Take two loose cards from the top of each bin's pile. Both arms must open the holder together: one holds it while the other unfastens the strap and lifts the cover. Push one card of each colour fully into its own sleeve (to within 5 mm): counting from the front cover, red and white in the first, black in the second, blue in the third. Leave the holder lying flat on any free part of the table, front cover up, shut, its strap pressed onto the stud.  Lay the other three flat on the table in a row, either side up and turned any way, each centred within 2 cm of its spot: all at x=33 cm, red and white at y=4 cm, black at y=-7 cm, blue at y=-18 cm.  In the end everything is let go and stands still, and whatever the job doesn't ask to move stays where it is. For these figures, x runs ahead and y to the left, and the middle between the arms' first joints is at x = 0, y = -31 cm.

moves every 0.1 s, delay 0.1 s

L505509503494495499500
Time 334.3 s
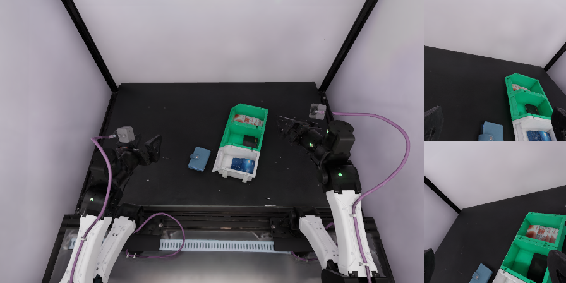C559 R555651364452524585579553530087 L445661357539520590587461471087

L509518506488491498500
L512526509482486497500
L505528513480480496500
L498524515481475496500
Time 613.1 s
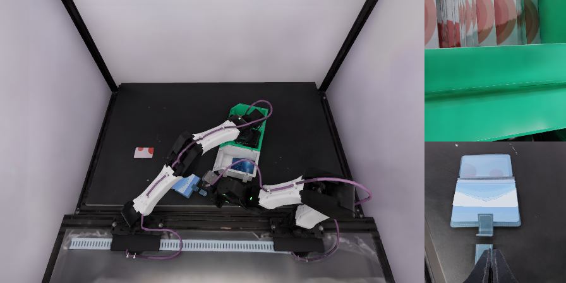C559 R489722334430559540550501586000 L539734396526591533593486466053

L497502499499500502495
L497502499499500501505
L497501500
L498501500
L498501500
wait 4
L499496496
L498492493
L496482492
L493471493
L491456494
L492440497
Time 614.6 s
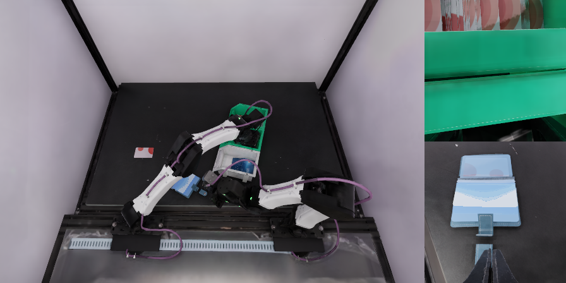C559 R489722334430559540550501586000 L537734394523593530593488466053

L494425502503499497500
L500429505504500495500
L500426505505500494500
L500444504504500494500
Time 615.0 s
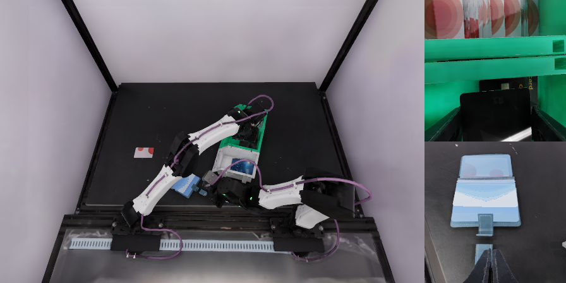C559 R489722334430559540550501586000 L535722393520594529594491466053

L501457504504500494500
L501473504503501495500
L503476505503501495500
L506475507504500494500
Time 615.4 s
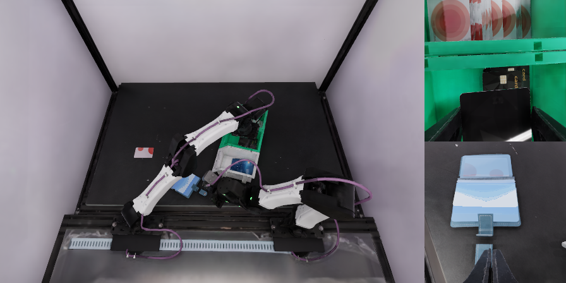C559 R489722334430559540550501586000 L534717392519594528594491466053

L507474509505500493500
L508477510506500493500
L505485508504500495500
L504486507504500495500
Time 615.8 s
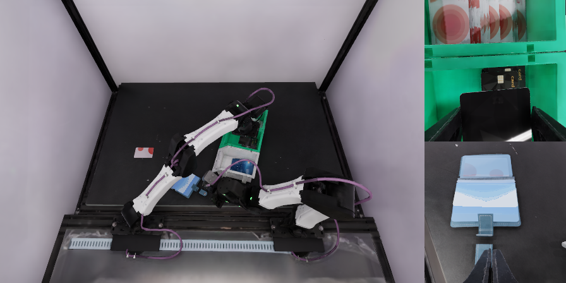C559 R489722334430559540550501586000 L535714393521593530593489466053

L503487505503500496500
L502488504503500497500
L501491502
L500497500
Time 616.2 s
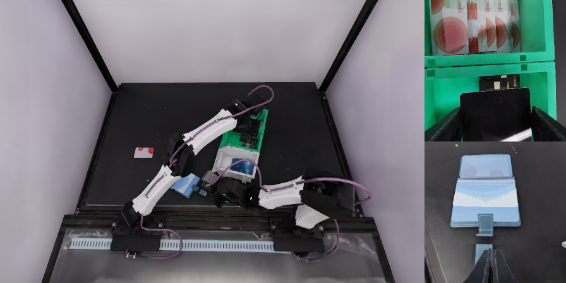C559 R489722334430559540550501586000 L536711395525591532593487466053

L499502499
L499504499
L499505499
L499504499
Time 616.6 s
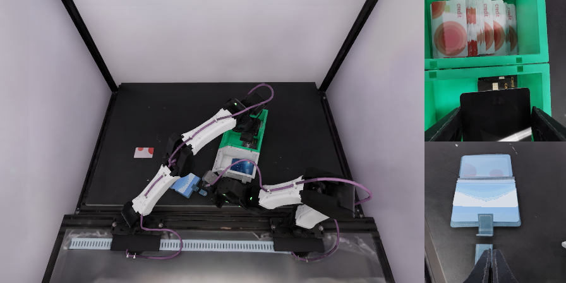C559 R489722334430559540550501586000 L536710395525591533593486466053

L499504499
L499504499
L500503499
L500502499
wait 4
L485500498500506501500
L471499495501512502500
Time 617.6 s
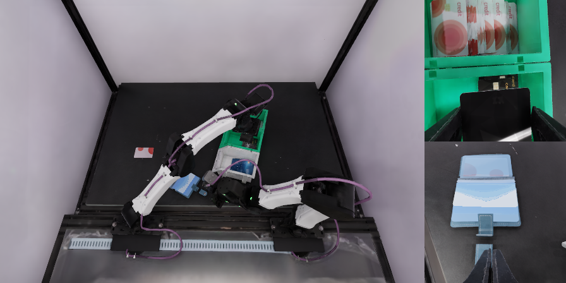C559 R489722334430559540550501586000 L535712394525591532593487465053

L462495495501516501500
L464477503505518495500
L469471507507520492500
L472478503506521493500
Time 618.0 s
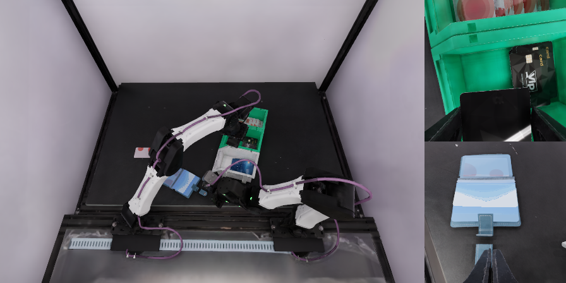C559 R489722334430559540550501586000 L519712392523593527588492453053

L471487498505522495500
L470494496504524496500
L470497495503523497500
L469497496503523497500
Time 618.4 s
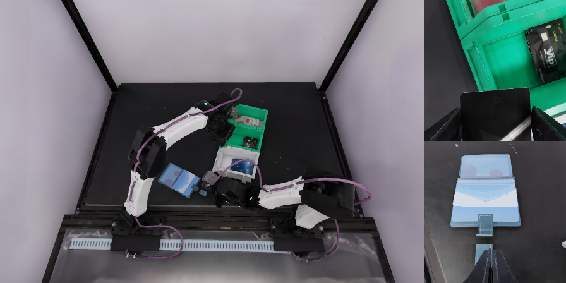C559 R489722334430559540550501586000 L506711390528593524578492438053

L468499496503523497500
L469502494503523497500
L467506493503523497500
L468508493503524496500
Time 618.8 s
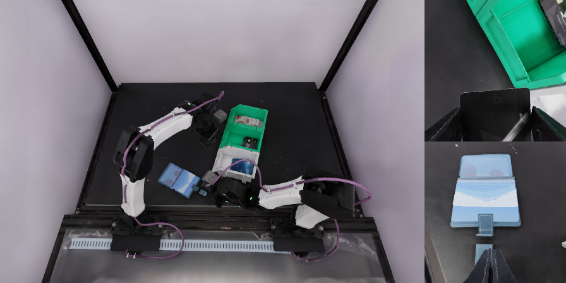C559 R489722334430559540550501586000 L494713389531593520566494425053

L468509493502524496500
L468509494502524496500
L468510493503524496500
L468511491502524497500
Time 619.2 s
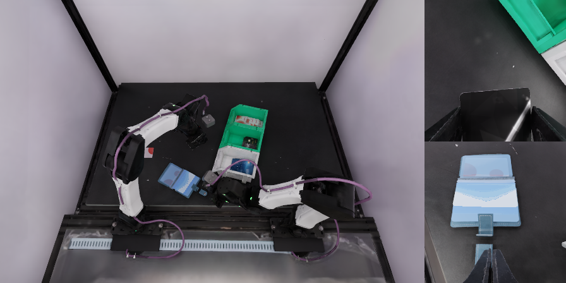C559 R489722334430559540550501586000 L480717388534593515551495414053

L468511490502525497500
L467510490502525496500
L467512487501524496500
L465513485500524497500
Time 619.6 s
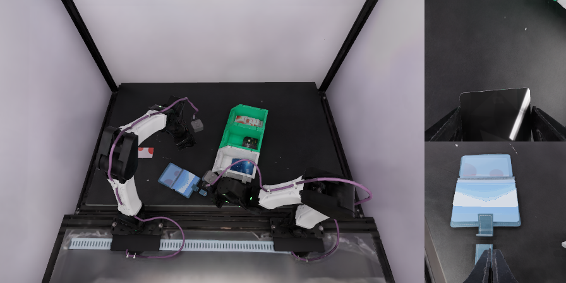C559 R489722334430559540550501586000 L468721387536593511534498406053

L465512484500525497500
L466512483499525497500
L468516482498524497500
L473518481497522497500
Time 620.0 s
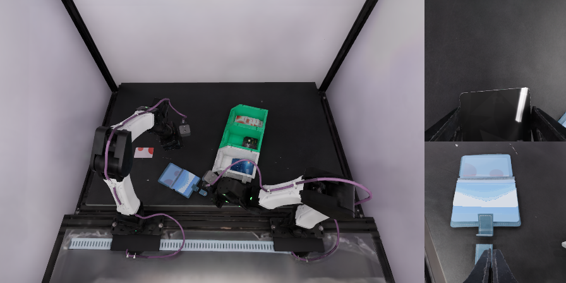C559 R489722334430559540550501586000 L454724387536593509515503401053

L479521481495519496500
L487520481494515496500
L496523483492510495500
L502524483492507495500
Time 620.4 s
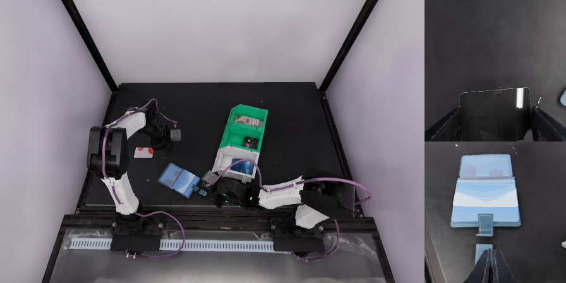C559 R489722334430559540550501586000 L447727386535593506501506400053

L505524485492504495500
L506523488493502495500
L505520491493501495500
L506516493494500495500
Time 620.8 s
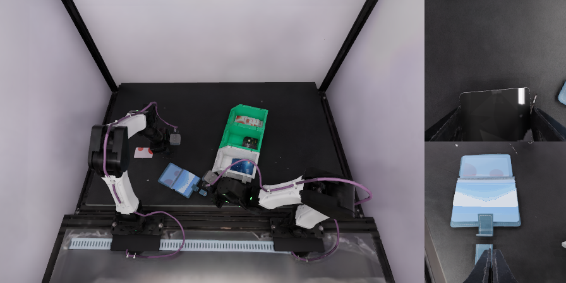C559 R489722334430559540550501586000 L447731384535593503497504400053

L506516492494500495500
L505517491494500495500
L505518491493500495500
L505517491493500495500
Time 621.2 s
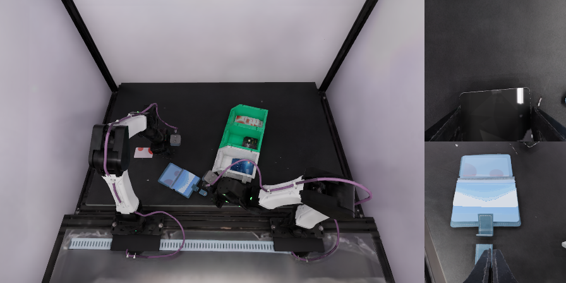C559 R489722334430559540550501586000 L447733384535593504497505400053

L505514491493500495500
L505511490493500495500
L505510490493500495500
L505510490493500495500
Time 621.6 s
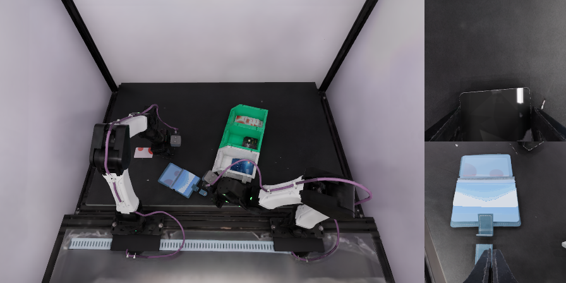C559 R489722334430559540550501586000 L447734385535593503497505400053

L505510490493499495500
L505509490493499496500
L504505492495500497500
L502501495497500498500
